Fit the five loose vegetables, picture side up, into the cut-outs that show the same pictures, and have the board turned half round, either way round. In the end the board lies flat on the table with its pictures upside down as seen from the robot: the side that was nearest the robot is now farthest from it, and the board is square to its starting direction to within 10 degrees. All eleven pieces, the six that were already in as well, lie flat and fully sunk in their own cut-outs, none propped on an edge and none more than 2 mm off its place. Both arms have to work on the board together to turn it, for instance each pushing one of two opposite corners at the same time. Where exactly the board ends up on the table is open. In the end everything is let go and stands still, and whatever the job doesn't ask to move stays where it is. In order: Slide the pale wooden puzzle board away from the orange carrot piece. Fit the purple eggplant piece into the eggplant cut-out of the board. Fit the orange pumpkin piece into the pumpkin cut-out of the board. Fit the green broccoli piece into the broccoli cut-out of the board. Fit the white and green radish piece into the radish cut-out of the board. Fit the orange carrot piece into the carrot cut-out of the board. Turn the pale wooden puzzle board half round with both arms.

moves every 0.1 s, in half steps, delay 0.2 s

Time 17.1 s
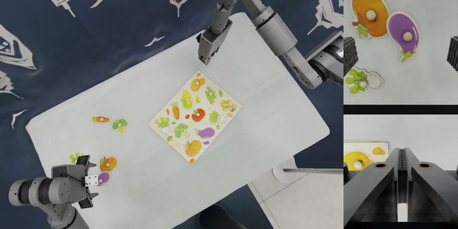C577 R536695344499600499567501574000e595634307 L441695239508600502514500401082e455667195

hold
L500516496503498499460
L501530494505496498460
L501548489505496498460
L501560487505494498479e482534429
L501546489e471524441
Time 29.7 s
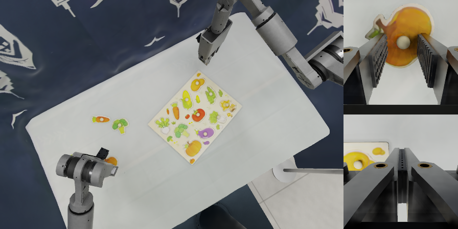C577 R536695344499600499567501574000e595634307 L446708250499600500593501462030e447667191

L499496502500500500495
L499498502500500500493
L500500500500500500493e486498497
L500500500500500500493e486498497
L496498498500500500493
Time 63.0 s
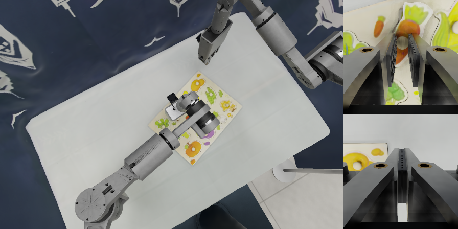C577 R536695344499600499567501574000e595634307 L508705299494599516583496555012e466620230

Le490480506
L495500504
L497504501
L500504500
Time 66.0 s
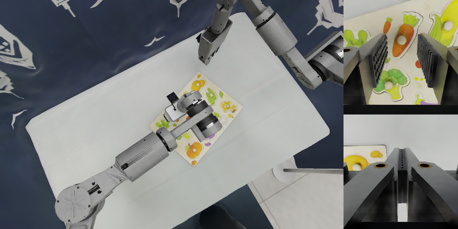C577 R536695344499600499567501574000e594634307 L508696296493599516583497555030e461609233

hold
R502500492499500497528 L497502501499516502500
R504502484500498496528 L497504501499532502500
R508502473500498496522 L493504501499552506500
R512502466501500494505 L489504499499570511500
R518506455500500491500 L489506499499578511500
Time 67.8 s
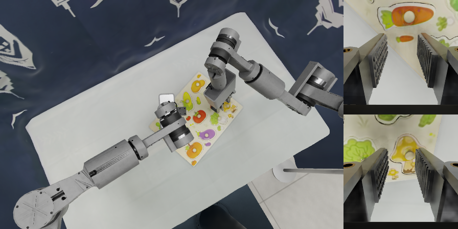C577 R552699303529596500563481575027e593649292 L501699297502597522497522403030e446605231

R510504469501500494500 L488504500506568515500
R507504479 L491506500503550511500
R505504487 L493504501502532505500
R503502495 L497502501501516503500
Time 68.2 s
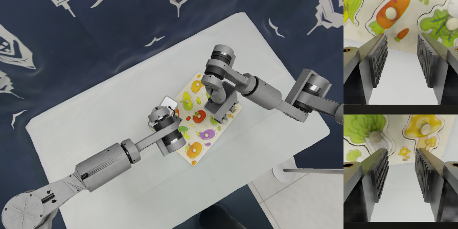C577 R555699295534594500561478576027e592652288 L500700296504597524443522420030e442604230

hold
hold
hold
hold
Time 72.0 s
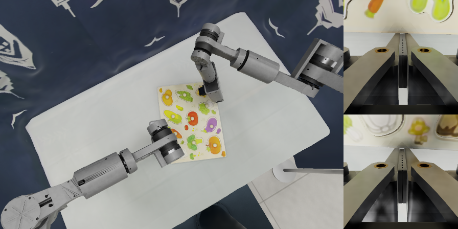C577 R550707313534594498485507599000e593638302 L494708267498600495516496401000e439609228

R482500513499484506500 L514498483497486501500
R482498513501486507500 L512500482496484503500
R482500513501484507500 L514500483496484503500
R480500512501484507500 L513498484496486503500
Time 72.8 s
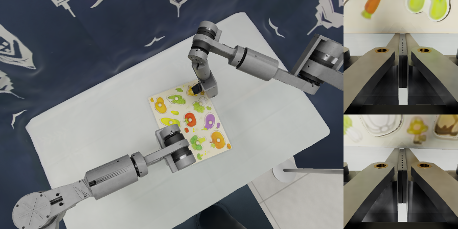C577 R541707318525597504460506591000e592635303 L500708258496599488541491409000e443610230

R480500507499484506500 L515500485498484504500
R480500507498484508500 L516500488498484504500
R478502506496484507500 L516500488498486504500
R478502506496484507500 L516500488498486504500
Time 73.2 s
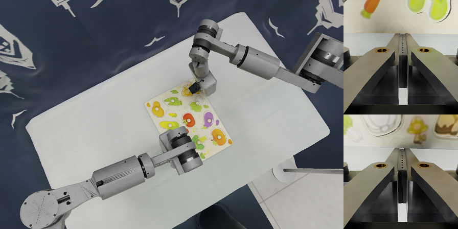C577 R536708320519598506448505586000e592634304 L503708255495599486553491416000e446610230

R484500505497490505500 L512500491498490504500
R492500502498494504500 L507498495501494503500
R498494504 L500494496
R504490505 L494490494
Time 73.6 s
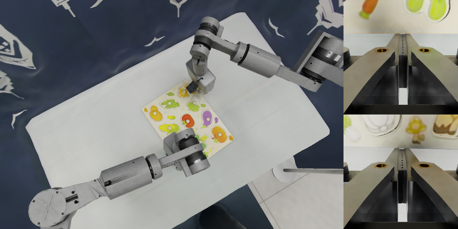C577 R533708321514599505440504580000e592633305 L506708253494599484561491421000e449610231

R506478506 L493478496
R507466504 L495466497
R479470484 L523468517
R453478465 L548476538
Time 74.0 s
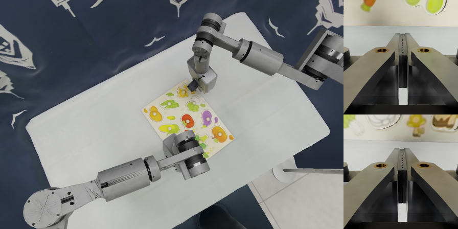C577 R533705322513599505439504579000e593632305 L505705252493599485561492421000e449608231

R457488467 L542488532
R470496479e470498476 L526498519
R487500491e484502484 L512500507
R496500495
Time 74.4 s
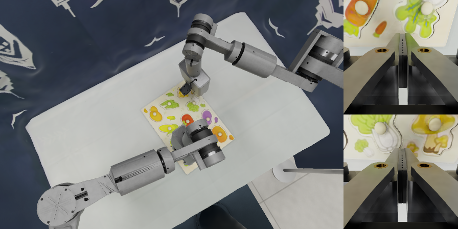C577 R526700317513599506439503579000e587630303 L512700258494599485562492422000e456605233

hold
hold
R518500492501512498500 L481502510502512496500
R536500484500524500500 L463502521506522494500
R560502467502540501500 L440502538510538494500
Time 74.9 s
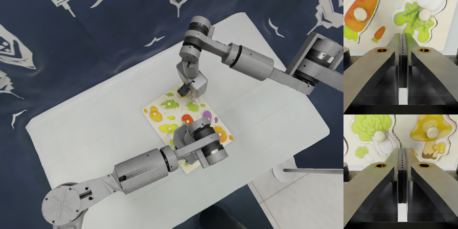C577 R525700315513599505440504580000e586631301 L513700258494599486560492420000e456606233

R577502451504554500500 L422500551516556493500
R582504433505564498500 L412500568519566494500
R582504422507572499500 L408500580521570495500
R575506409507576499500 L421502589522574498500
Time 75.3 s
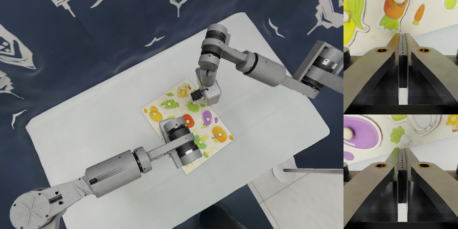C577 R539700307515599503472501596000e595641301 L499700268496600497527498404000e444605231

R565502403505578498500 L425502595523576504500
R551502395506576497500e500570413 L441500602523574508500
R539504387508576498500e493562405 L452500608523574508500
R523506392508568498500 L469504602521568512500
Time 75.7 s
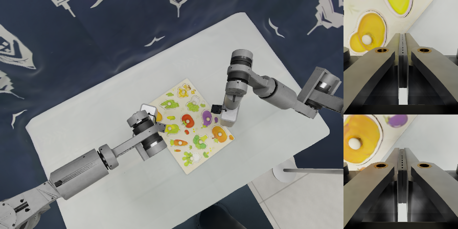C577 R555700288518598500532495595000e601657289 L483700288500599515467514407000e432605227

R514510400506560497500 L485508594520560513500
R500522434504544497500 L498520563515542510500
R487532465501528498500e505508487 L511530529510528508500
R493528487501514498500e514500517 L507530508504514505500
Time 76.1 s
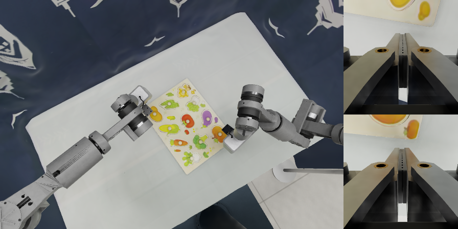C577 R560702267519598497574488567000e600667271 L477701310503595531426522437000e433606227

R504522502 L504524497e502522496
R497514510 L504516493
R491508511 L507508488
R498502517498494499500e506484540 L502502483496494498500
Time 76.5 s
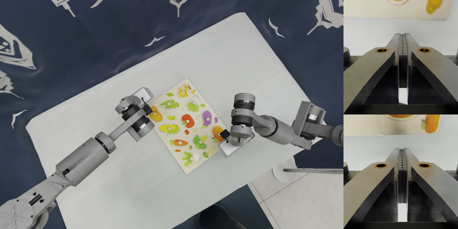C577 R558707264519598495580487559000e601667271 L478707312503594533420522445000e435610227

R504500523498488499500e510480553 L496500477493490496500
R514498542497476496500 L486500463484478496500
R520498550495466493500 L478502449475466495500
R519498556496464491500 L482500446476464498500
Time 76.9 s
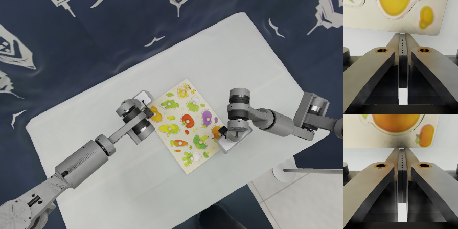C577 R559708268521598495575488565000e603665278 L478707307502596529424520438000e434610226

R514498558495464488500 L485500444477462501500
R509496555495468488500 L490500444480466503500
R505496553494468490500 L492500448482468504500
R502496547495472493500 L495502451485472503500
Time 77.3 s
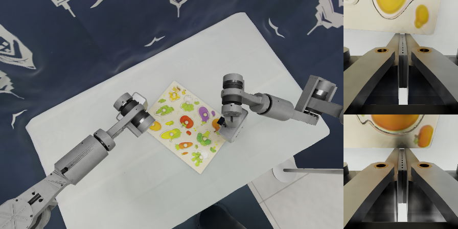C577 R562707280529596497553486584000e603659288 L473708294497599511445507417000e436609227

R499496543495476493500 L497500460489474503500
R498500538494478494500 L499500461491476504500
R495500534494482499500 L499500465495480504500
R493498533493482501500 L500500466495480504500
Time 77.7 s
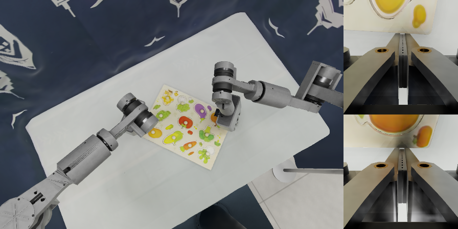C577 R562707289535594500533488594000e602652296 L472709284493600499465497406000e436609228

R494498531493482501500 L504500468495480504500
R494500528493484501500 L506498469496482503500
R494500528493484501500 L506498472496484503500
R493500526495484502500 L508500473496484503500
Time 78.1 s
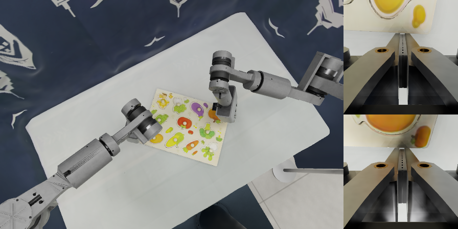C577 R561707296535594499519494598000e602648300 L473708277490599494481492402000e436608227

R491500525496486500500 L508500473496484503500
R489500524496486500500 L508502473496484503500
R489498524495486502500 L509502475496484500500
R490498522493486501500 L512500475496486500500
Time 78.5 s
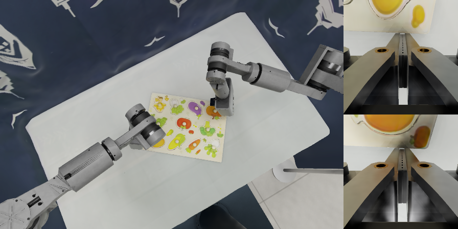C577 R559707301534594499507498600000e602644303 L474708271489599490494490401000e435608227

R490500522496486500500 L512500475496486500500
R487500523496486500500 L511500476496486500500
R487498520496486500500 L512500479495486502500
R486498517495486502500 L513500477495486502500e504514497
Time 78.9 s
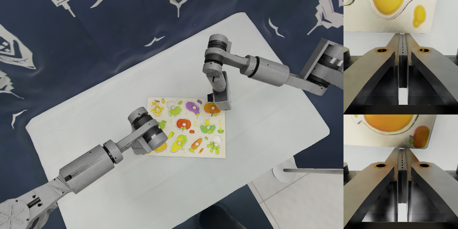C577 R557707306534594499496503600000e600641305 L476708265490599486505487401000e435609227

R486500517495486502500 L513500480496486500500e499514497
R486500517496488500500 L513500480496486500500
R484498516496488500500 L513500480497486501500
R484498516496486500500 L513500480497486501500
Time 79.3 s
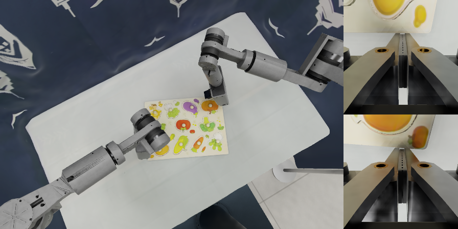C577 R554707310534594499485507599000e598637306 L479708261491598481516483403000e435610227

R484500516496486500500 L512500482499486502500
R484500516495488502500 L513500484501486503500
R484500516495488502500 L513500484501486503500
R484498516500488504500 L513500484504486502500
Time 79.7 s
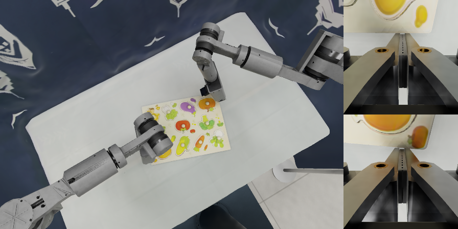C577 R551707314534594499475510596000e595634306 L481708256492597479527482405000e435611227

R484498516502486505500 L515500485504488502500
R484500516502486505500 L516500484501488503500
R483500514502486505500 L516500484501488503500
R483500514502486505500 L518500485502488501500
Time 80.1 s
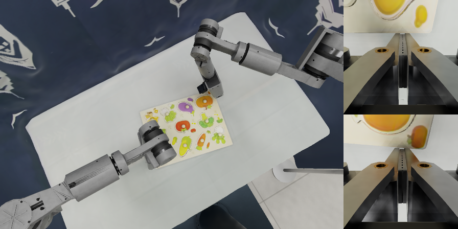C577 R548707318531595501465510593000e594632307 L485708253492598480537484409000e435611227

R483500514502486505500 L519500483502488501500
R482500513502486505500 L518500485502488501500
R482500513502488505500 L518500487502488501500
R481500510500486504500 L518498487503486504500
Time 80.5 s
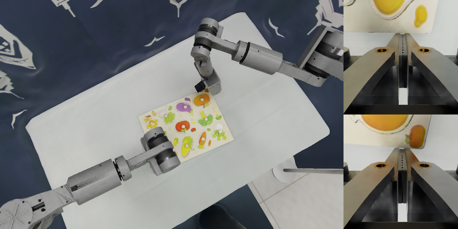C577 R544707321527596505455508589000e594631307 L488708249493598480547486413000e435611227

R479502509500486504500 L519498486503486504500
R480502507501486503500 L518500487502488501500
R480500507500486504500 L520500488502488501500
R477498508497486505500 L520500488501488503500
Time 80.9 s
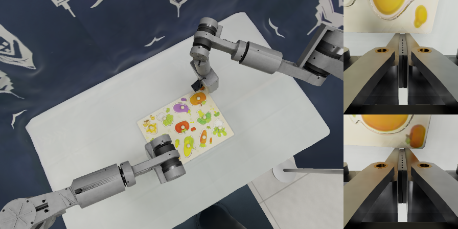C577 R540708323523597509446505584000e593630307 L492708246493598481556488418000e436612227

R479500509497486505500 L520500488501486503500
R479500509497488505500 L520500488503486504500
R479500509497486505500 L521500491504488502500
R477498508497486505500 L522500489502488501500
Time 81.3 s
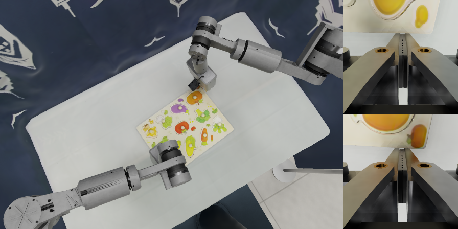C577 R535708325518598510437504577000e592628307 L496708243493598481565490424000e438613227

R477500508496486507500 L520500488501486503500
R478500506496486507500e499506497 L521500491501486503500
R478500506497486505500e496506495 L523500492503486504500
R483502502498490504500 L516500495501490503500
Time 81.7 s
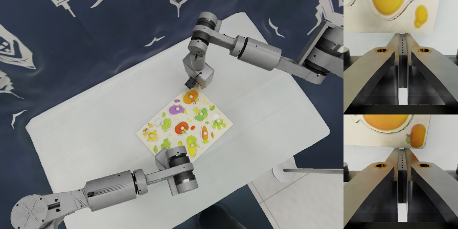C577 R530707327512599509428503569000e592627307 L501708241493598482572493431000e441613228

R491500500498494504500 L509500496
R496500500 L503498499
hold
hold
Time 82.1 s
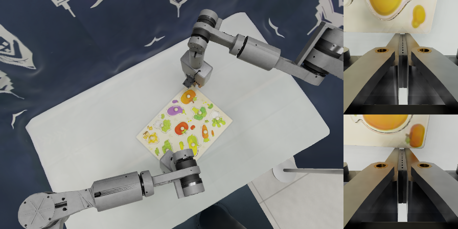C577 R527708328509599508424502565000e591628307 L504708240493598482576494436000e443613229

hold
R503496504 L497496496502498501500
R506492506 L492492493
R506478506 L494478494
R504466505 L496466495
R503478504 L498478499
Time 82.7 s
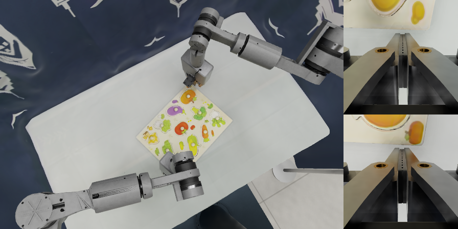C577 R527706328508599508424502564000e592627308 L503706239493598483577495436000e443612229

R499494502 L500496500
L500500500
hold
hold
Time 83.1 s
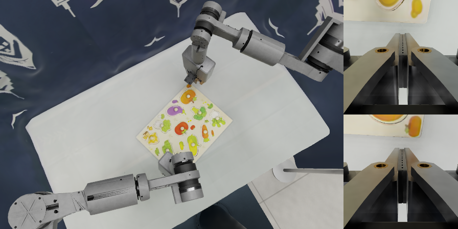C577 R528703329508599508423501564000e592626309 L503702239493598484577495436000e442610229

R500488500501500498540 L498490499500500500540
R500476500500500500540 L500478500500500500540
R505458496500500500540 L498460495500500500540
R511444492500500500540 L495446488500500500540
R510456494500500500540 L496458491500500500540
R508470498502500501529 L497472494500500500529
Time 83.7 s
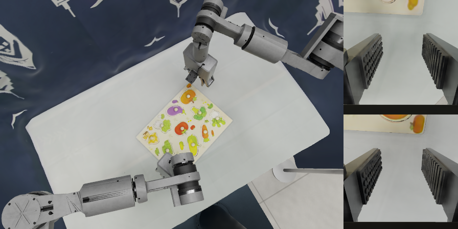C577 R529696328509599507423502564046e592624310 L502696238492598483577495436045e441607229

R504486497500500500513 L497486496500500500513
hold
hold
hold
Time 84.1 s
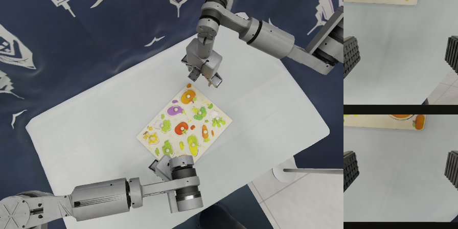C577 R530690327508599508423502564079e594622312 L502691236492598483577495436079e439604230

hold
hold
hold
hold
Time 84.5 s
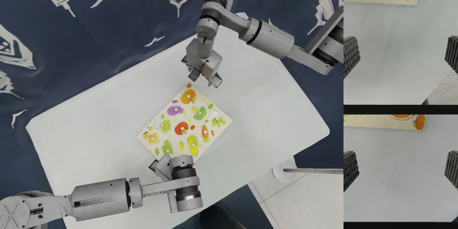C577 R530691327509599507423502564079e594622312 L502691236492598483577495436079e439604230

hold
hold
hold
hold
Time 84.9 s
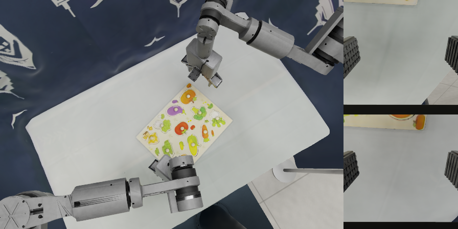C577 R530690327509599507423502564079e594622312 L502691236492598483577495436079e439604230

hold
hold
hold
hold
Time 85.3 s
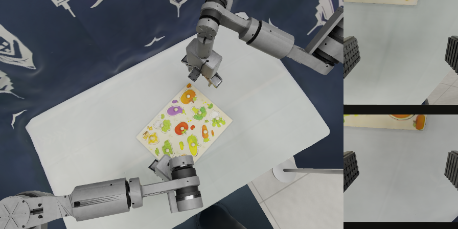C577 R530691327509599507423502564079e594622312 L502691236492598483577495436079e439604230

done
